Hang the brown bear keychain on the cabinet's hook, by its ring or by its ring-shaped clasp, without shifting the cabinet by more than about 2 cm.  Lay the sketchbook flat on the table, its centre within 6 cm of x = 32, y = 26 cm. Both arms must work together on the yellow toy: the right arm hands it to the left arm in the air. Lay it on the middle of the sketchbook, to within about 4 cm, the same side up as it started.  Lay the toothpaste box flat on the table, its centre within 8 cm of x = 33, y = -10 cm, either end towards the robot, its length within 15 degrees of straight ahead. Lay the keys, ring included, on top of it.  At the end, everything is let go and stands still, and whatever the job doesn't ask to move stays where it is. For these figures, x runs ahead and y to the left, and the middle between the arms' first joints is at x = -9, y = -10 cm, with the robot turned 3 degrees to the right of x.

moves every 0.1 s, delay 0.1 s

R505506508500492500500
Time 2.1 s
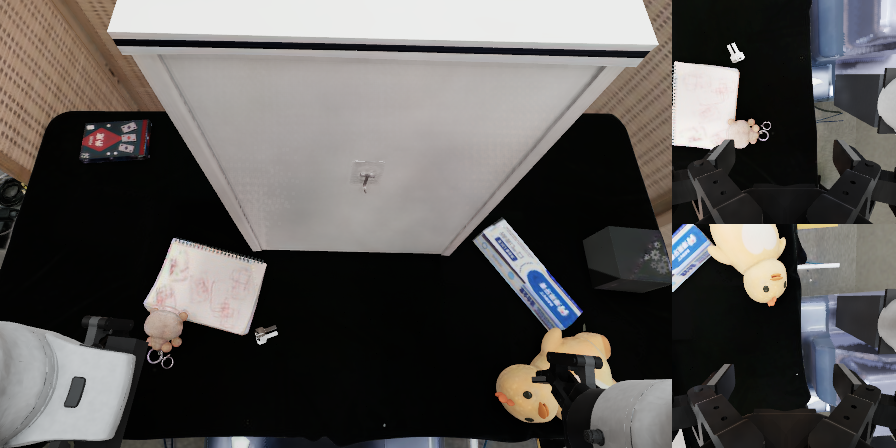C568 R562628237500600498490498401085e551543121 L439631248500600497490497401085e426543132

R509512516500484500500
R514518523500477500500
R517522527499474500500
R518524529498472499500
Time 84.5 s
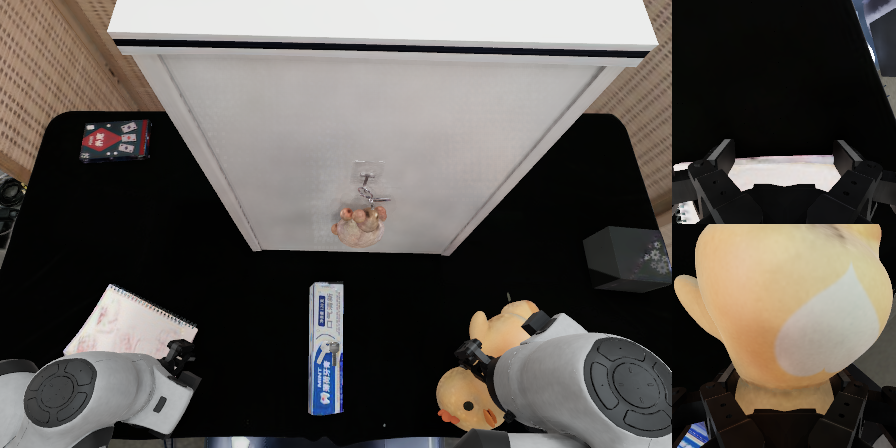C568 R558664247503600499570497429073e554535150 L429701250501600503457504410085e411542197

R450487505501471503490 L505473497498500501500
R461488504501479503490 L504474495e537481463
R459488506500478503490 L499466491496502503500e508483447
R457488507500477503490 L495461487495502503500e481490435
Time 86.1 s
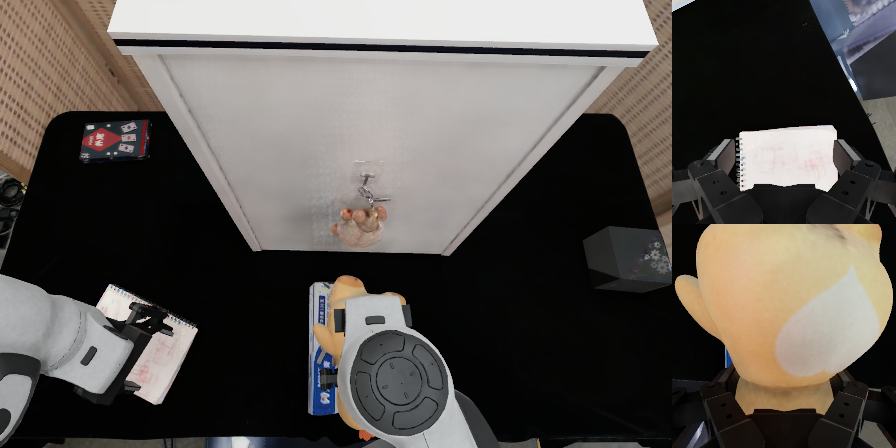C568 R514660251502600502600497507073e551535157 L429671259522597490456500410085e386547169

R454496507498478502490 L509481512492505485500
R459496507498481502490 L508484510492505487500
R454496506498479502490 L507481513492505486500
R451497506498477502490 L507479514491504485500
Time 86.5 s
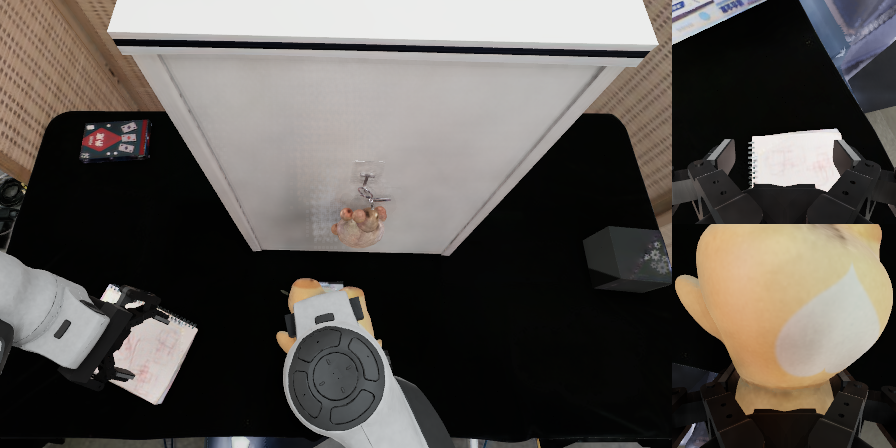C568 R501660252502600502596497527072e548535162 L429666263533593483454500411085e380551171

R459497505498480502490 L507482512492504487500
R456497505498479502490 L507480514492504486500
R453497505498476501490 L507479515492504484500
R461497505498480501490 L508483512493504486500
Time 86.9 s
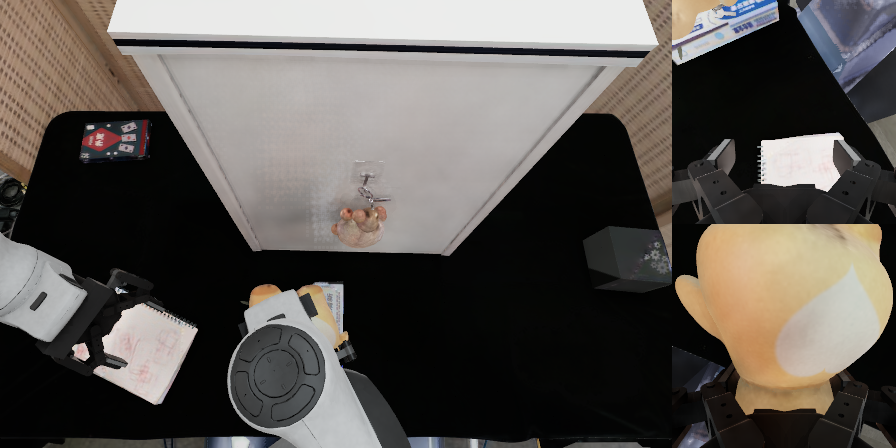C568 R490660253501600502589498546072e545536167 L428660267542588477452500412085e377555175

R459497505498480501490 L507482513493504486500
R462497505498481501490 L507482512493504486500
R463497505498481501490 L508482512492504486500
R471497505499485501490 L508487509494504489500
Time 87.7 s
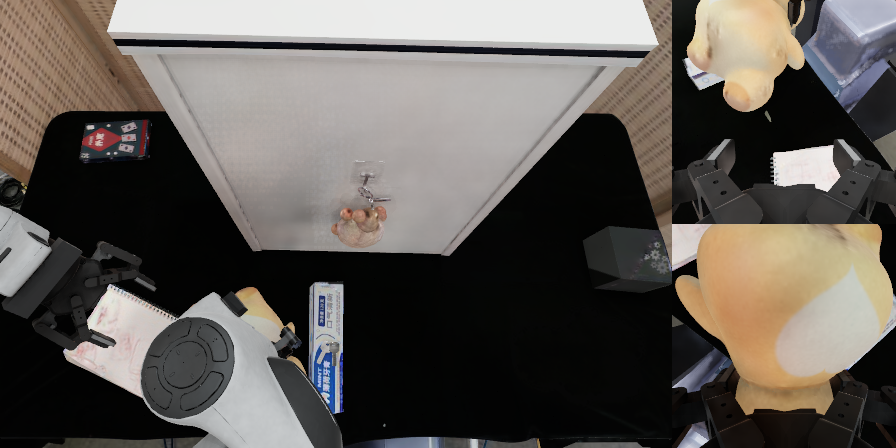C568 R475660253500600500574499567072e541538173 L427653273554578469450500413085e371561182

R481496504500490500490 L508492506496503492500
R482496504500491500490 L508493505496503492500
R483496503500491500490 L508493504496503492500
R483496503499491500490 L508493504496503492500
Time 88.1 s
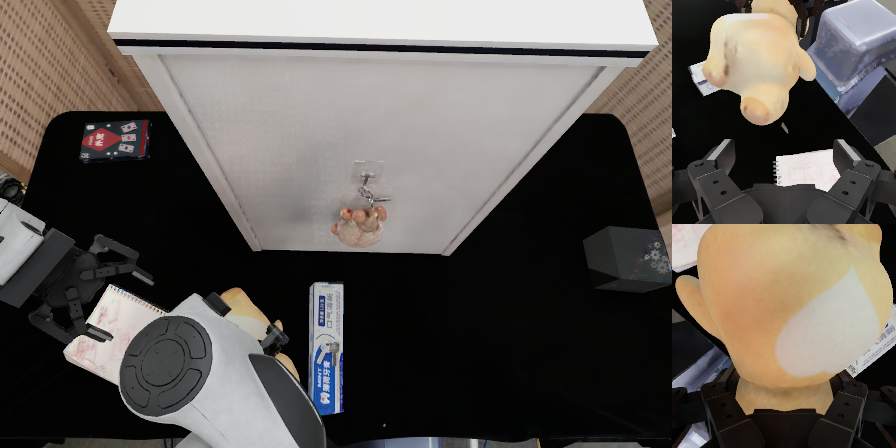C568 R471660253500600501569499572072e539538175 L427651274557575467450499413085e370562184

R486496503499492500490 L508494504497503493500
R488496504500494500490 L508496503498503494500
R491496504500495501490 L508497501498503495500
R493496503500496501490 L509498500498503496500
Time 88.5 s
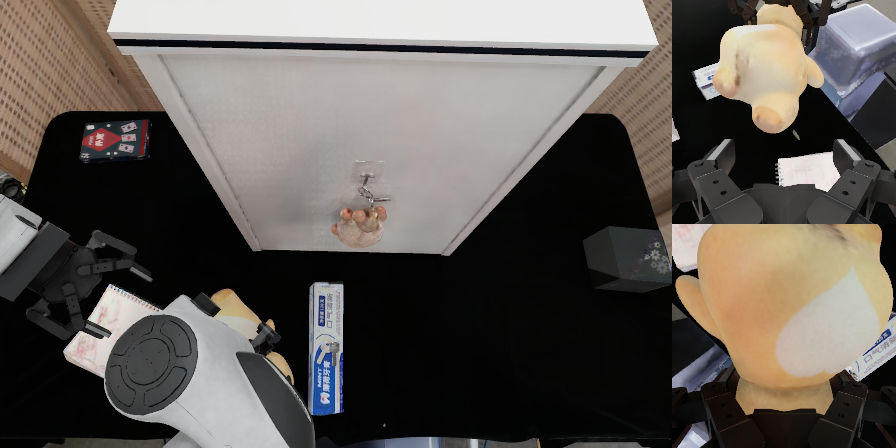C568 R470660254501600500567499575072e538539176 L427650275559573466450500413085e370564185

R493496503500496501490 L509499500498503496500
R493496503500496501490 L509499500498503496500
R494497502500497501490 L507499500498503497500
R495498501 L504499501499502498500
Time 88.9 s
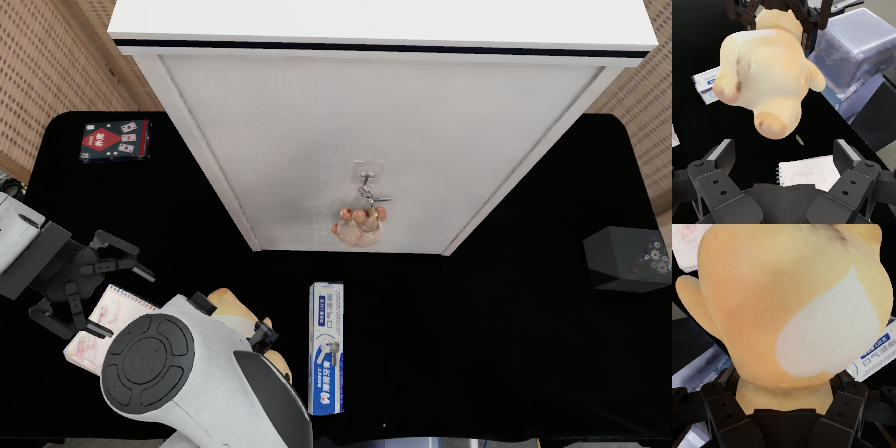C568 R468659254500600501564499576072e538539177 L429649275560572464448500414085e370564186

R498499500
hold
hold
hold
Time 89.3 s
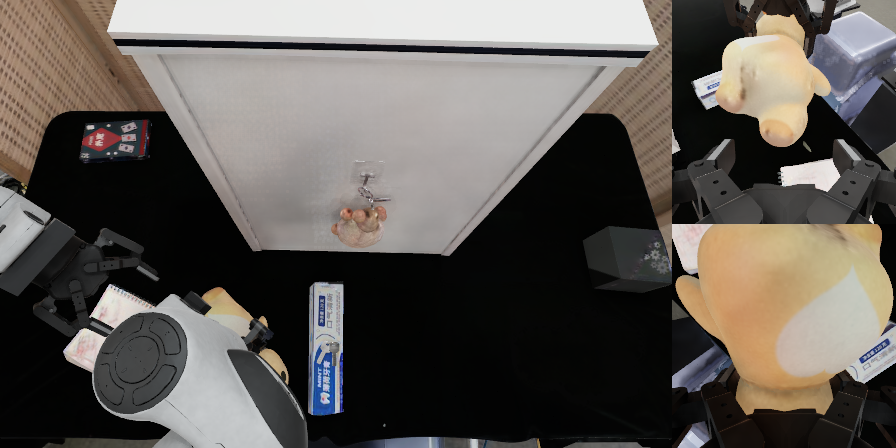C568 R468659254500600501564499577072e538539177 L429649276560571463447500415085e370565188

hold
hold
hold
hold
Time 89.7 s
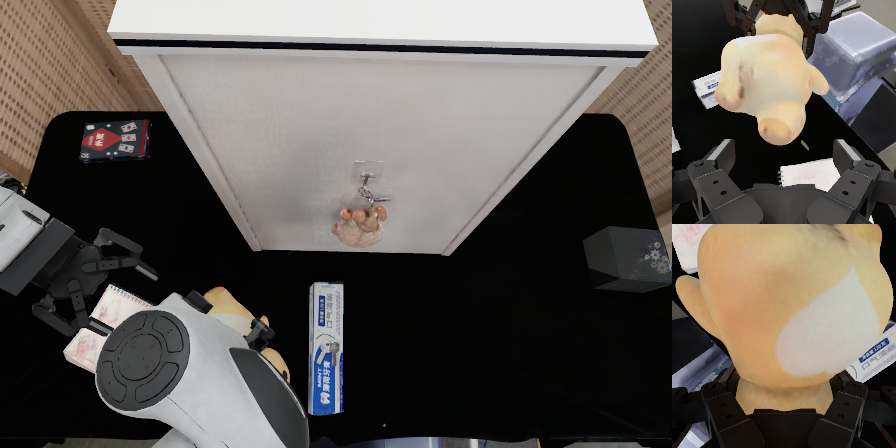C568 R468659254500600501564500577072e538539177 L429649276560571463447500415085e369565188

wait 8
L501500499
L502500499
L508508496
L515515494500501500500
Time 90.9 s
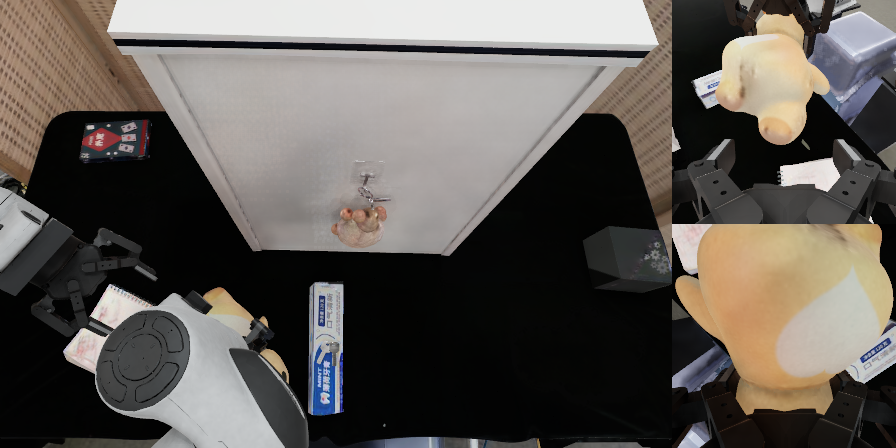C568 R468659254500600500564500577072e538539177 L429649275560571463447500415085e369565188

L520521493
L522524494501501500500
L516521497
L514520499
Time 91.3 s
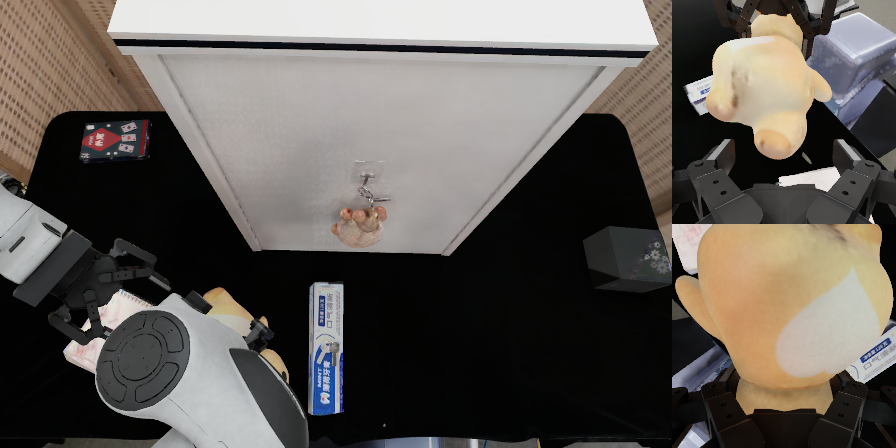C568 R468659254500600500564500577072e538539177 L434653272560570461446500416085e369565188

L511519500
L510519501
L509518501
L508517502
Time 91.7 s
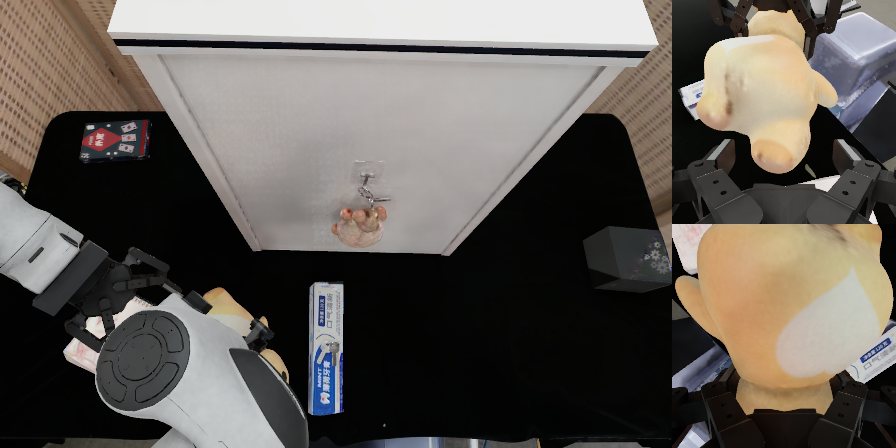C568 R468659254500600500564500577072e538539177 L438656270560569461446500416085e369565188

L507516502
L505515504
L505515504
L505515503
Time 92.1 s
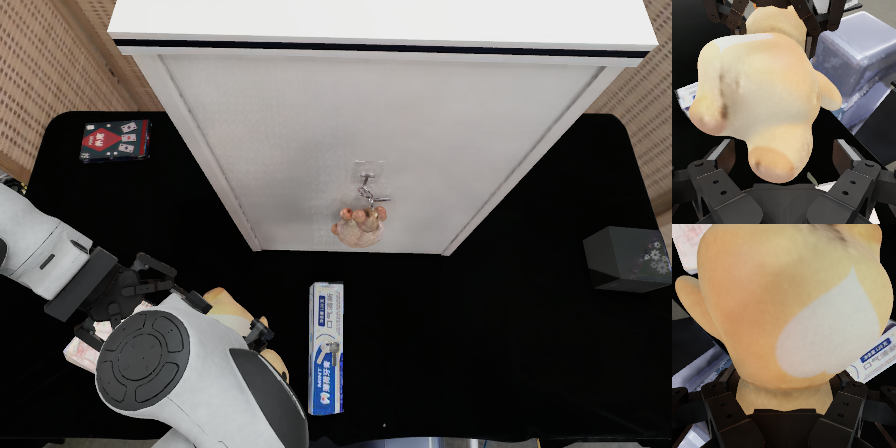C568 R468659254500600500564500577072e538539177 L439658269561569461446500416085e369565188

L504514504
L503512504e501502508
L502511505e501502508
L501510506
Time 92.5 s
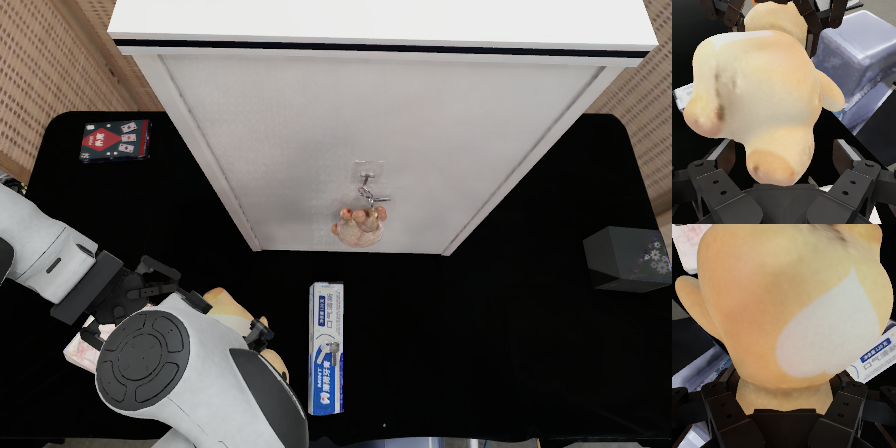C568 R468659254500600500564500577072e538539177 L440660268561569461446500416085e369565188

L501509506
L501509506501500502460
L500508505501500502460
L499505504500501502460
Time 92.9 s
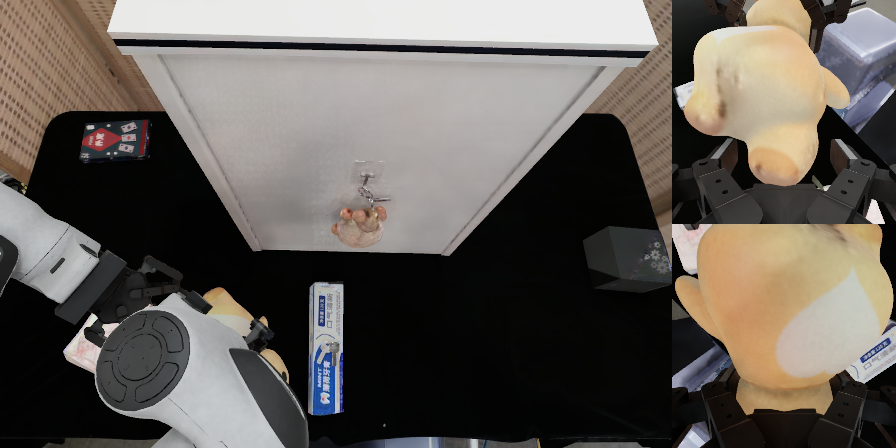C568 R468659254500600500564500577072e538539177 L441661269560570462446500416076e369566189

L499502503500500501460
L498499502500500501460
L497499502500500501460
L497499502500500500460
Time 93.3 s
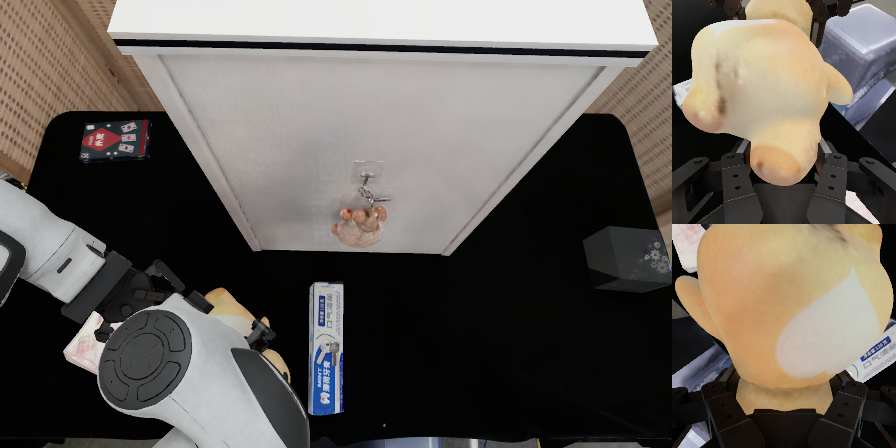C568 R468659254500600500564500577072e538539177 L441662269560570461446500416050e369566190

L497499502500500500460
L497499502500500500460
L497499502
L497499502
L497499502
L497499502
L498499502
L498499502
L498499501
L498499501
L498499501
L498499501
L498499501
L498499501
R499500500500500499514 L498499501
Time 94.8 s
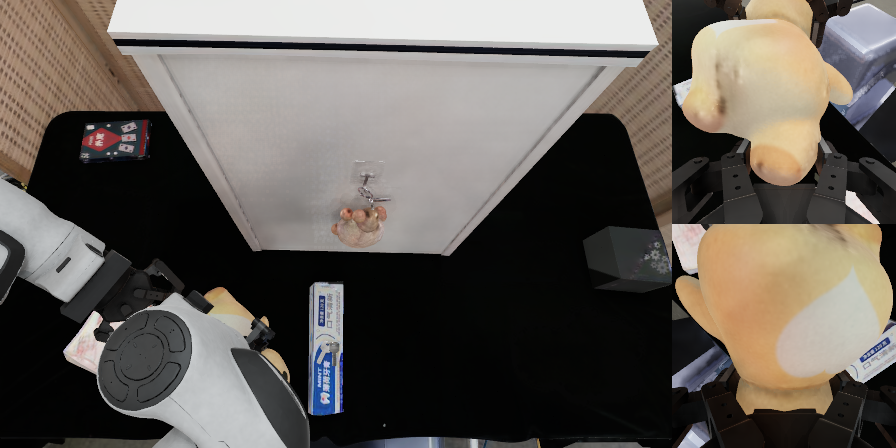C568 R468659254500600500564500577072e538539177 L441662269560570462446500416050e369566190

R499500500500500499513 L498499501
R499500500500500499513 L498499501
R500500500500500499507
R501502501
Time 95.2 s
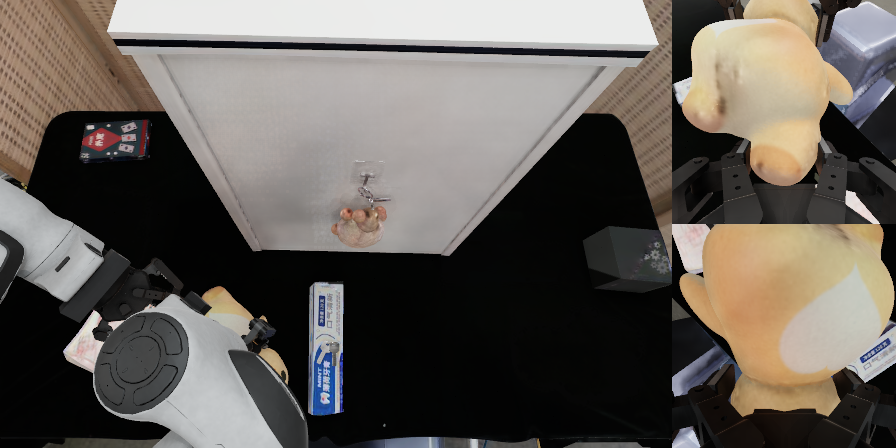C568 R467658254499600501564500577085e538539176 L440662270559571462446500416050e369566190

R502503501 L502499499
R502504501 L502498499
R502504501 L503498499
R502504501 L502498499
R501504502 L502498499
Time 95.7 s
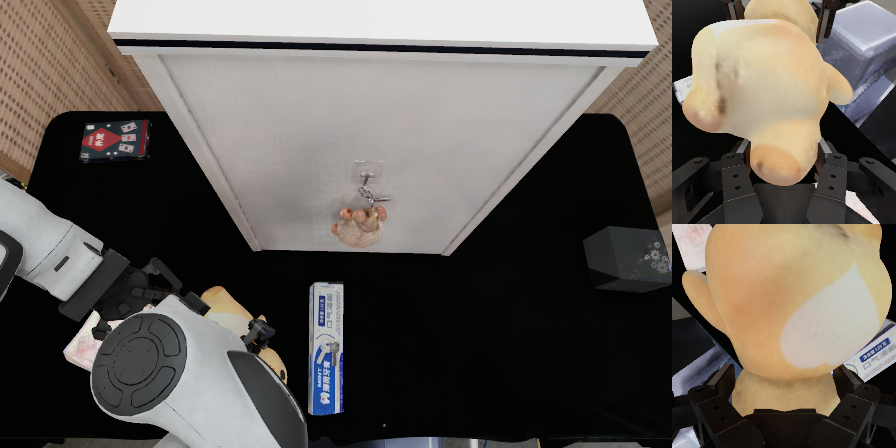C568 R467658254500600501564500577085e538539176 L440662270559571462445500416050e369566190

R501503502 L502498499
R500488502 L502499499
R500473502 L502499499
R500459502 L502499500
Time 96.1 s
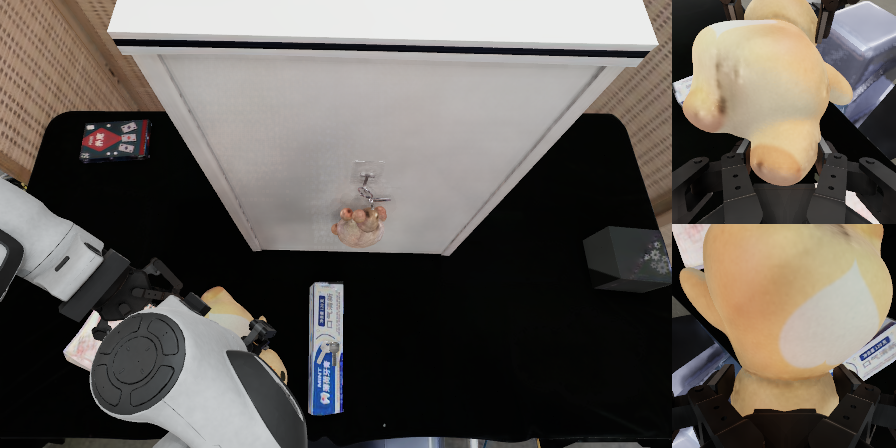C568 R468658254501600500563500577085e538539176 L440662270559571462445500416050e369566190

R500448502
R513449499
R526456497
R529468495
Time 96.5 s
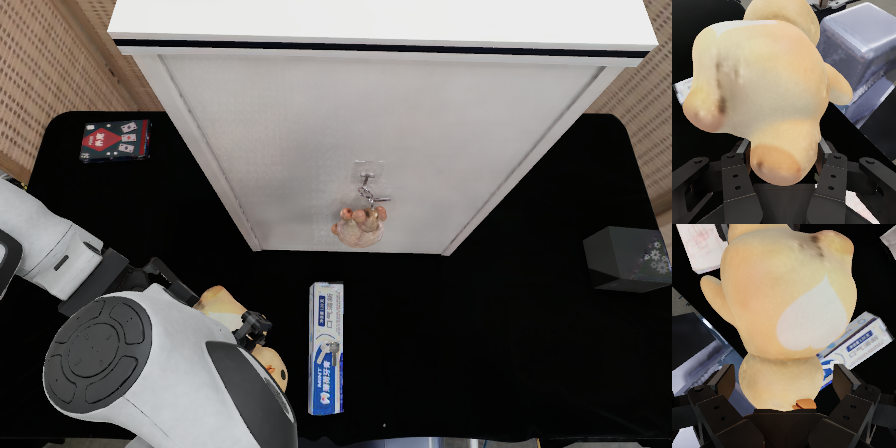C568 R469646255503600501564498577085e541537172 L440662270560571462446500416050e369566190

R532481494499500503500 L486501499499498500490
R533490492499499504500 L471503500499497499490
R533496490499499504500 L456504501499496499490
R527498490499498503500 L459502501499497498490
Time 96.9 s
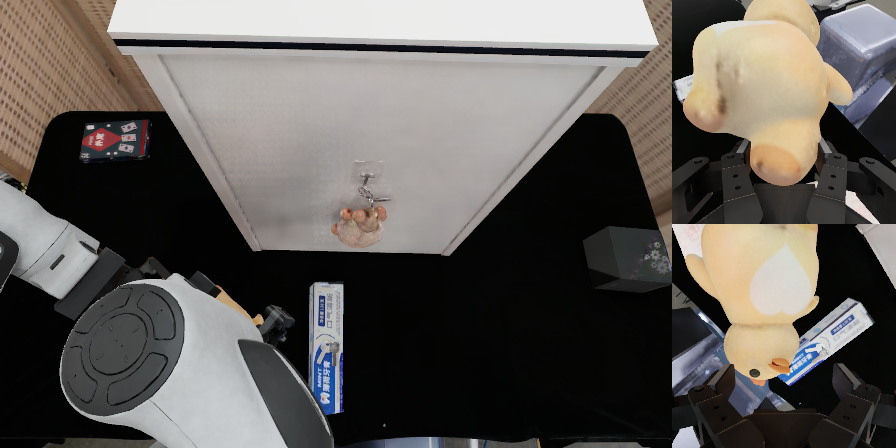C568 R479640255503600500565498576085e545536165 L436663271561570462448499415050e368567190

R526497490500498503500 L456502501500497498490
R527496490500498504500 L456502501501498497490
R530495490500499504500 L453503501501498497490
R526495491500499504500 L461503500e496503494
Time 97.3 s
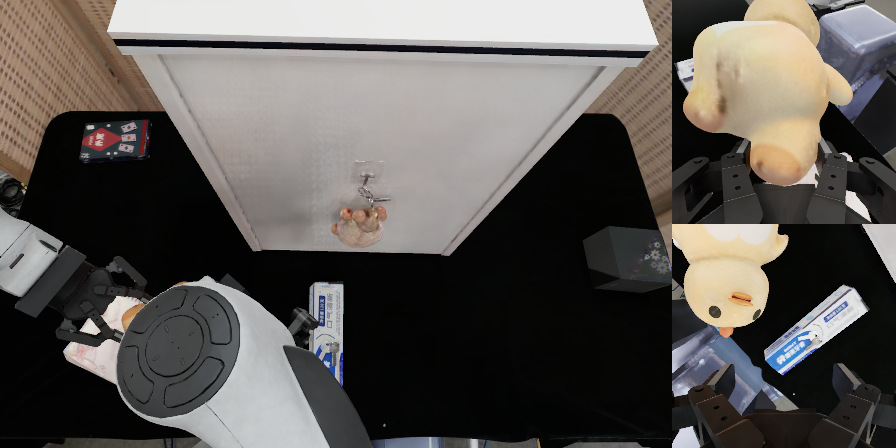C568 R486640254503600500565498576085e548535162 L423663271564568463452498413050e367568187

R527495491500499504500 L459504501501499498490e496504495
R527495490500498504500 L457503501501499498490
R530495490500498504500 L453503502501498498490
R524496491500498504500 L461501502
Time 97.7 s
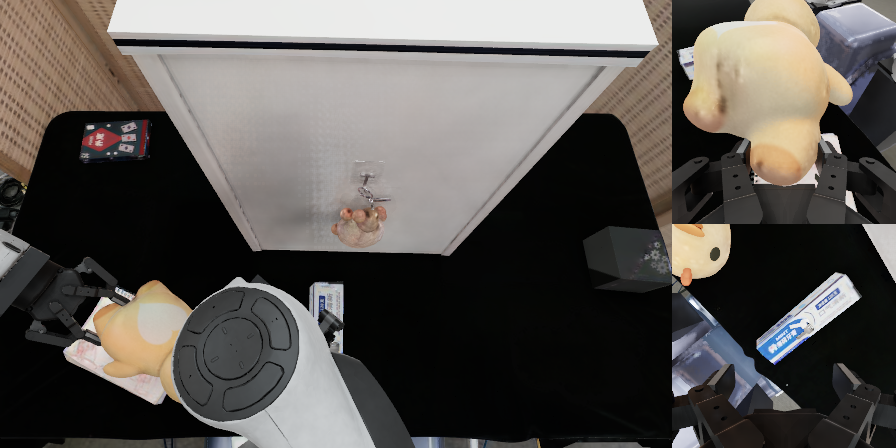C568 R493640254503600500565498576085e550535158 L413664272566566464454498411050e365569186

R526496491501499504500 L459504502501498497490
R526496490501499504500 L458506501501498497490
R529496490500499504500 L453508502501497497490
R525496491501498504500 L461507502501498497490
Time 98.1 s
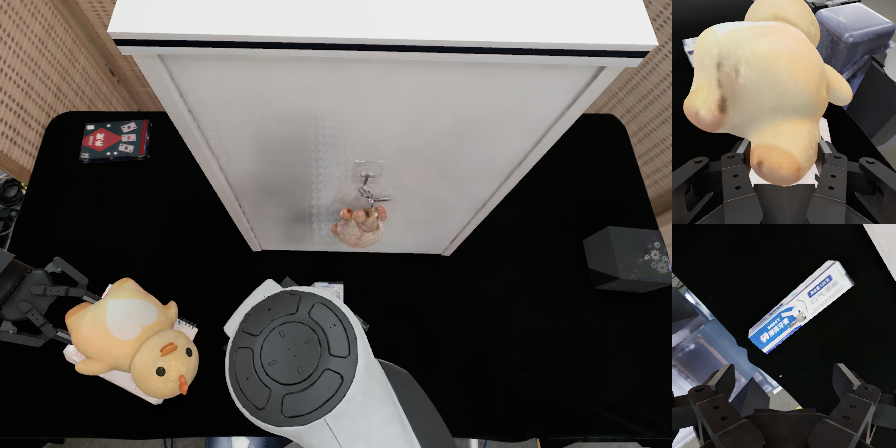C568 R501639253503600500565498576085e553535154 L400666272569564467458498409050e363572186

R528496491501498504500 L462515502e492515505
R531496490501498503500 L464523503501500499490e492518509
R531496490501498503500 L465527503
R535496490501498503500 L474536503
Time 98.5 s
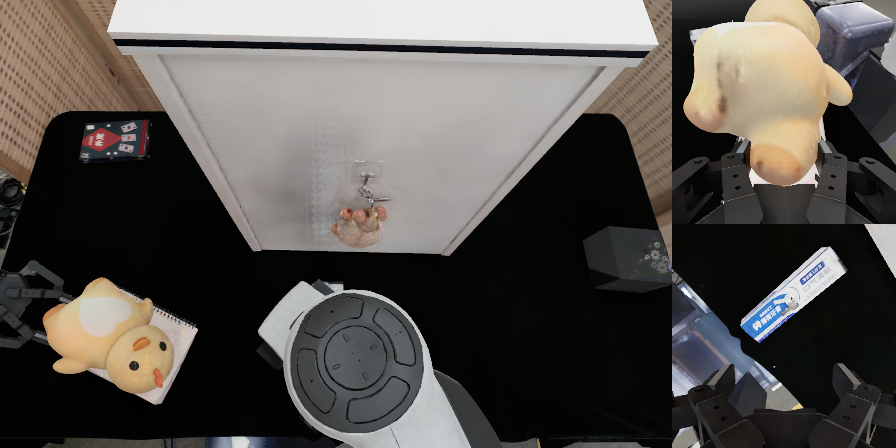C568 R509638252502600499565499576085e555535150 L390671273572562469462499408050e361577187

R538496491501498503500 L483542503
R536496491501498502500 L490541502502503500490
R541496491502498502500 L494540503503502500490
R545496491502498502500 L494538505503501501490
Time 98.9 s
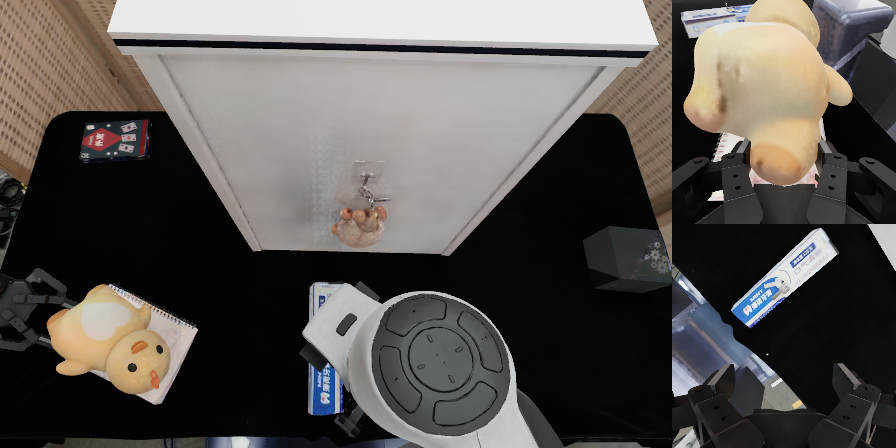C568 R519638250502600498566500575085e558536145 L387682272573561467461498408050e358583190

R534496491502497502500 L493526505504501502490e498511508
R537496491502497502500 L492522505504501502490e499507507
R540496490502497501500 L491518505504502503490
R531497491502497501500 L491513505504502503490
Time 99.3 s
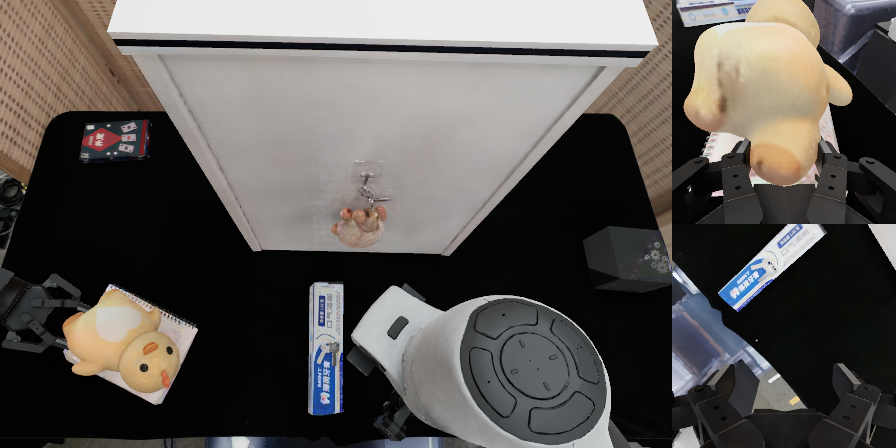C568 R530637249501600498565500576085e560537141 L388689272573560468461498408050e357587192

R521498492502498502500 L492508505504502503490
R509499493502498502500 L492505504504502503490
R503500494502497501500 L492504504504501503535
R501500495502497501500 L491503503504501503535
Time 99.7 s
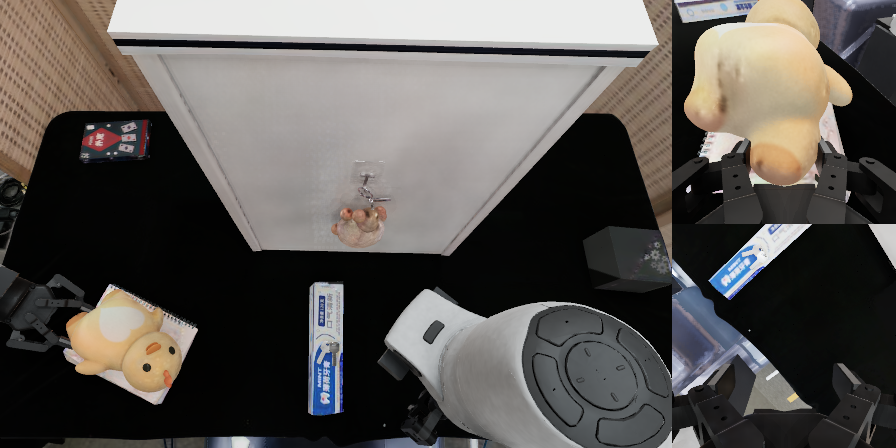C568 R535636249501600498566500575085e561537138 L388691273573560468461498408050e357588193

R501500496502497501500 L491503503503501503535
R501500496502498501500 L492503502503501503526
R501500498 L494502501502501502517
L497501500501501501508
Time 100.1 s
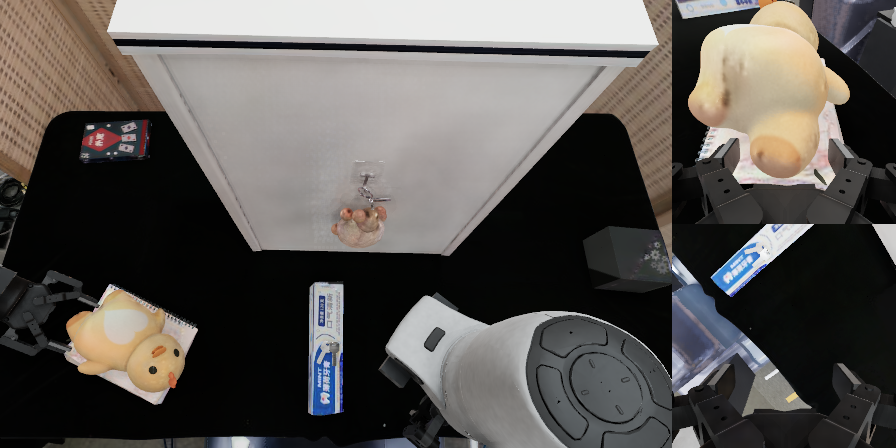C568 R535636247501600499564500577085e562538137 L386691274572562469460500408085e357588193

hold
R500501503
R499501503
R499501502
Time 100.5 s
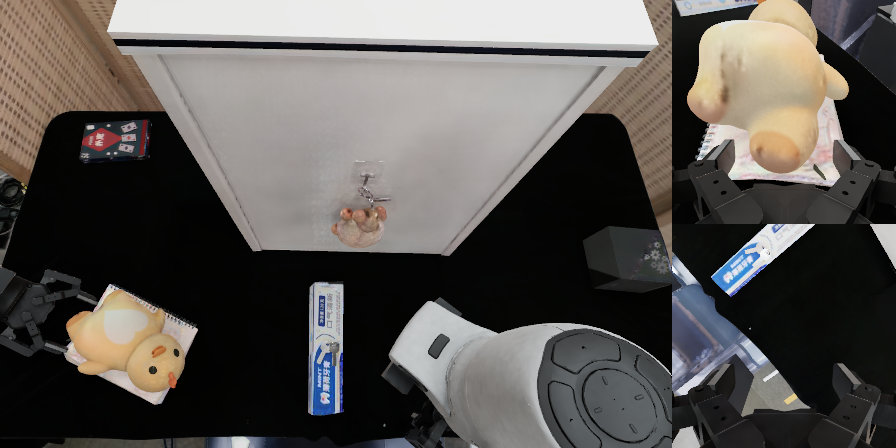C568 R535636247500600500564500577085e562538135 L385692274571563469460500408085e357588193

R499501502
R499501501
hold
L490490503
L479481508
L475477510
L470470513
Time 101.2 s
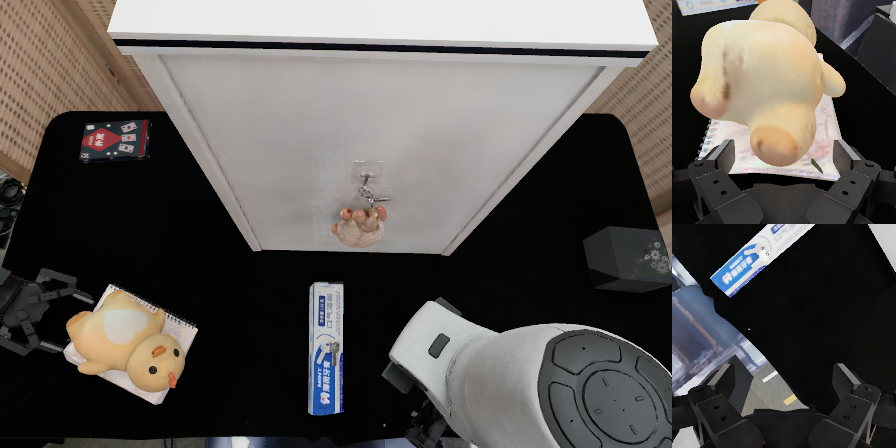C568 R535636247500600501564499577085e562538135 L381689275571563469460500408085e357588194

L472469514
L475470513
L484477511
R499499501 L487480509
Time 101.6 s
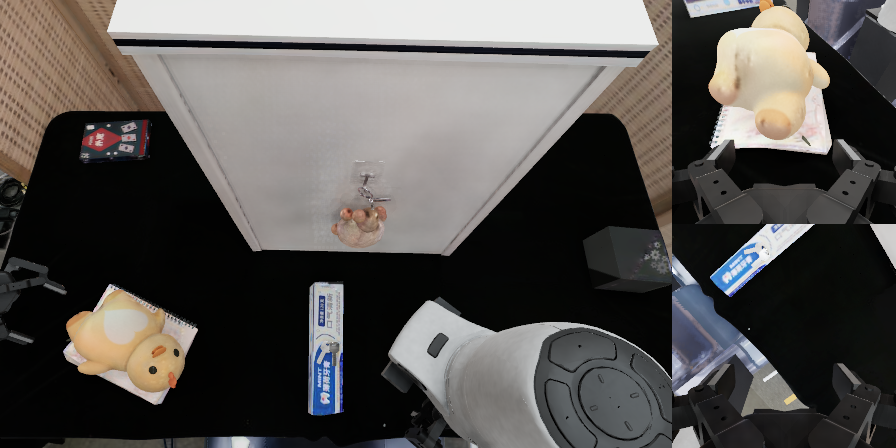C568 R535637247501600500564499577085e562538136 L374683278570564469460500408085e358588195

R499498501 L490482508
R499498501 L491483507
R499498501 L492484507
R499498501 L493486507500500497500
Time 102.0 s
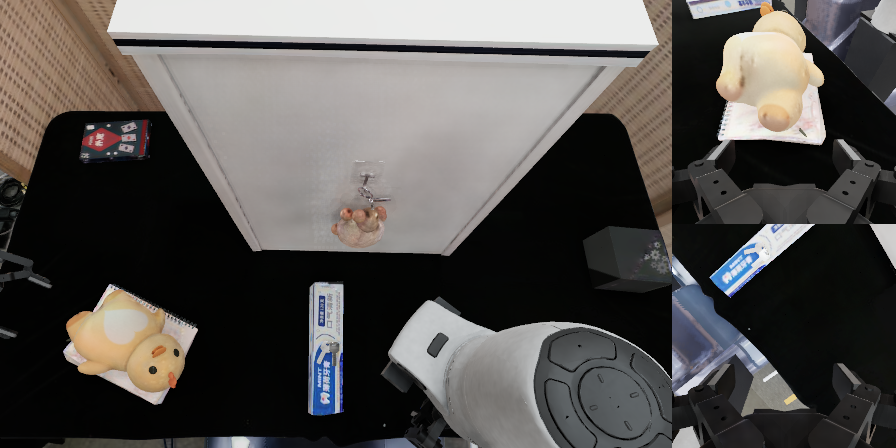C568 R535637247500600500564499577085e562538136 L369679279569565468459499409085e359588197

R499498501 L495488507500499497500
L496489506500499497500
L497489505499499496500
L497489505499500496500
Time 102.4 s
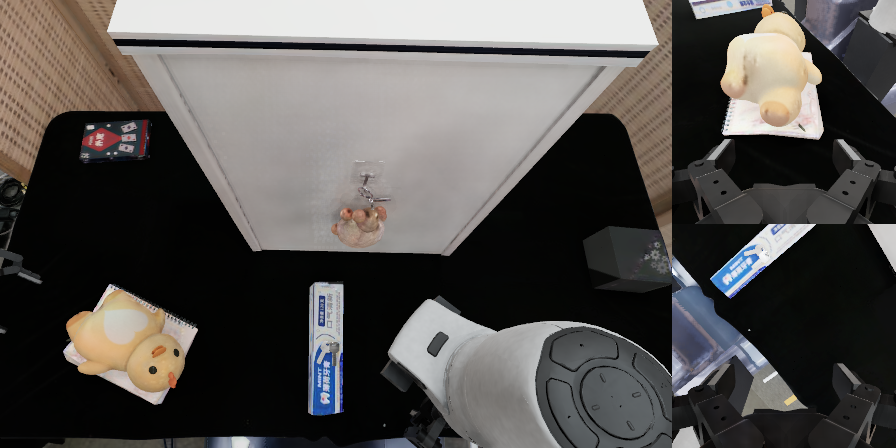C568 R535636248500600501564499577085e562538136 L366676281569565469459499409085e359588198

L499491505499500496500
L500494505499499496500
L502496504500499496500
L503498503499499496500
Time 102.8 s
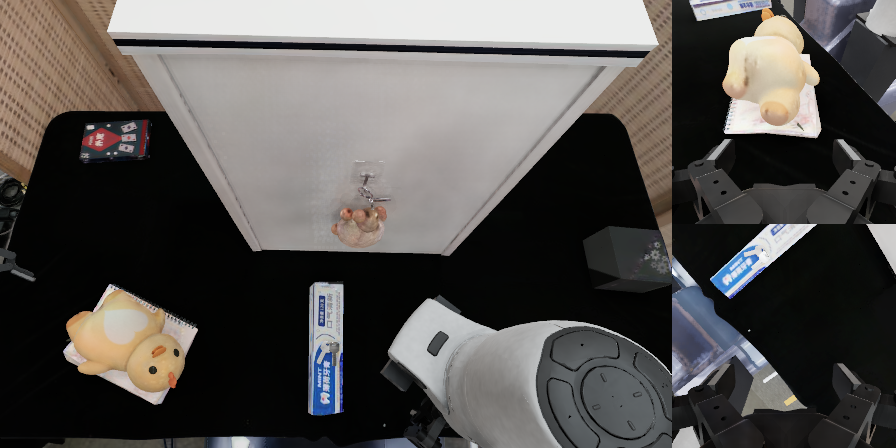C568 R535636248500600501564499577085e562538136 L365675281569566468459499409085e359588199

L504498502499499496500
L504498502499499496500
L503499502500499496500
L501499502
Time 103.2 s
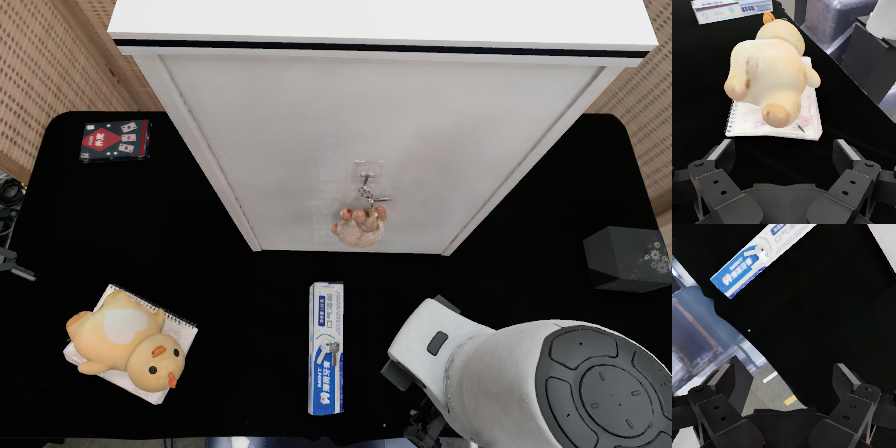C568 R535636248500600501564499577085e562538136 L366674282570564468459499409085e359588199

Le502499504
Le502498503
hold
hold
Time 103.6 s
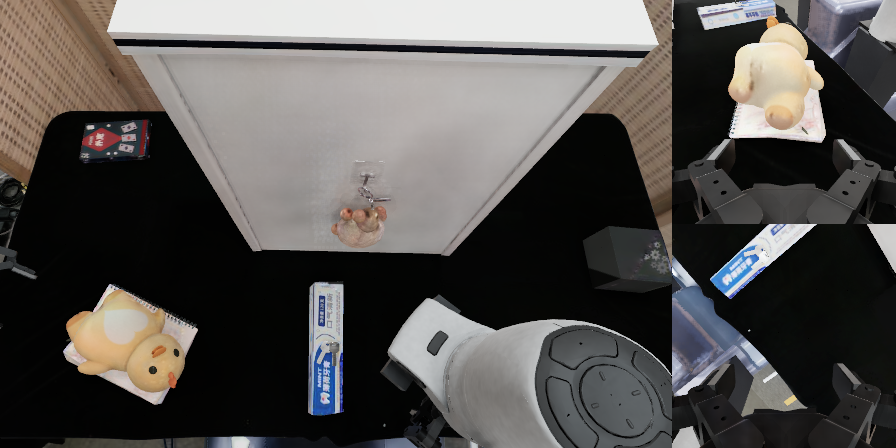C568 R535636248500600501564499577085e562538136 L366675282572562469460501408085e359589200

L500498499
L500499498
L500499498
L500499498
L500499498
L500499498
L500499498
L501500498
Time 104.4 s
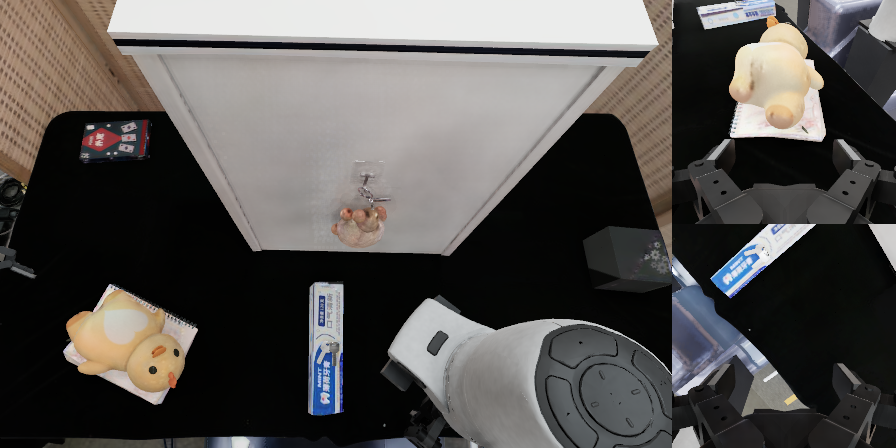C568 R535636248500600500564500577085e562538136 L366674282572562469460501408085e360589200

L502501498
L502501498
L502501499
hold
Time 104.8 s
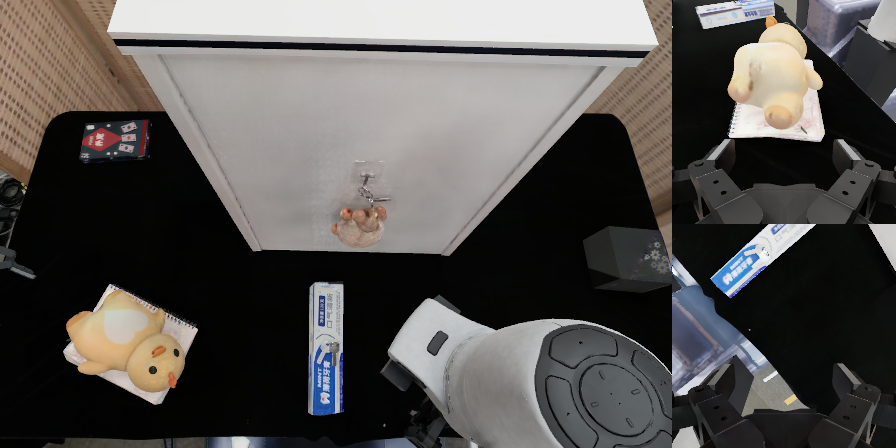C568 R535636248500600500564500577085e562538136 L366674282572562469460500409085e360588200

hold
hold
hold
hold
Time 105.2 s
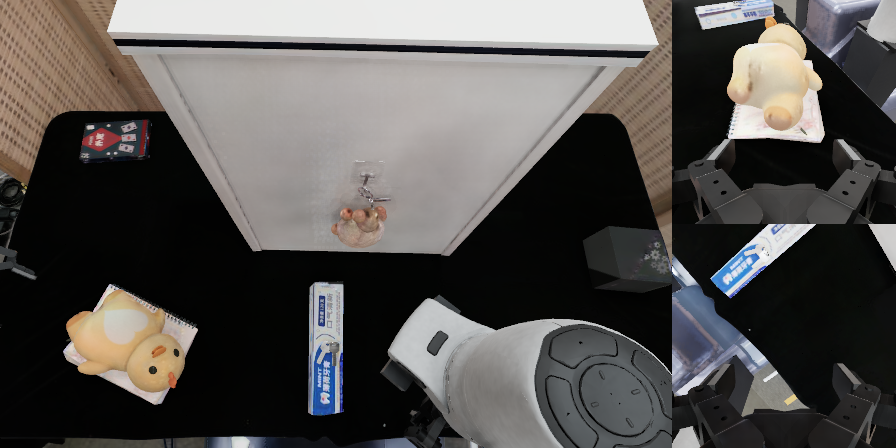C568 R535636248500600500564500577085e562538136 L366674282572562468460500409085e360588200

done
